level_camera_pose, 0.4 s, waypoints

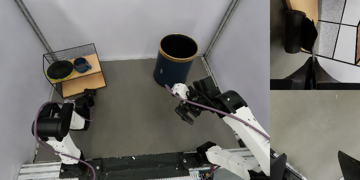R 244 647 309, -33 86 38, 56 -15 82, 88. L -277 786 492, -24 31 92, -5 -95 30, 3. Camera 858, 0 84 55, 100 0 0
R561662327467586538556485582088 L431696373476531592495405530003

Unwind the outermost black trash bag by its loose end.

L437686364477538590491407537000
